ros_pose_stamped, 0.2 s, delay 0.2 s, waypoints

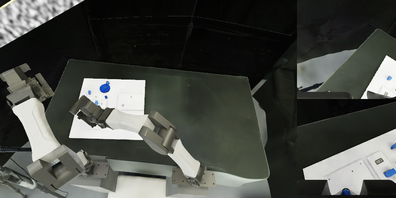R 227 282 54, 30 68 -66, 92 -39 1, 13. L 240 456 234, 55 48 -68, 66 -75 1, 72. Camera -118 -25 899, 51 2 -86, 7 -100 3
right_pose: {position: {x: 0.2270, y: 0.2822, z: 0.0538}, orientation: {x: -0.760, y: -0.505, z: -0.344, w: 0.221}}
right_gripper: {position: 0.0128}
left_pose: {position: {x: 0.2398, y: 0.4562, z: 0.2335}, orientation: {x: -0.857, y: -0.326, z: -0.374, w: 0.138}}
left_gripper: {position: 0.0722}

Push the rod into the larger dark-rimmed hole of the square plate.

right_pose: {position: {x: 0.2270, y: 0.2823, z: 0.0538}, orientation: {x: -0.759, y: -0.506, z: -0.345, w: 0.222}}
right_gripper: {position: 0.0000}
left_pose: {position: {x: 0.2409, y: 0.4554, z: 0.2338}, orientation: {x: -0.857, y: -0.325, z: -0.375, w: 0.138}}
left_gripper: {position: 0.0739}
